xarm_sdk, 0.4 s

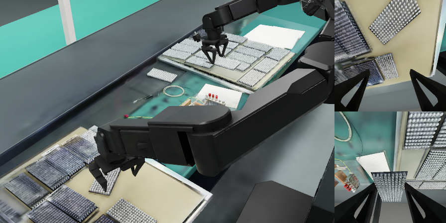R 468 -268 133, -24 6 -97, -14 -99 -2, 68. L 422 502 132, -2 0 -100, -40 -92 1, 92. Camera -34 1019 892, 40 -69 -61, -86 -50 0
right.set_servo_cartesian([468.5, -267.9, 132.7, -178.7, 14.1, -7.8])
right.set_gripper_position(576)
left.set_servo_cartesian([421.7, 502.1, 132.1, 179.7, 0.8, -23.3])
left.set_gripper_position(783)

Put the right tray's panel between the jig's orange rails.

right.set_servo_cartesian([461.2, -204.4, 134.0, -178.4, 13.7, -6.2])
right.set_gripper_position(473)
left.set_servo_cartesian([441.0, 492.8, 132.1, 180.2, 0.6, -32.1])
left.set_gripper_position(792)
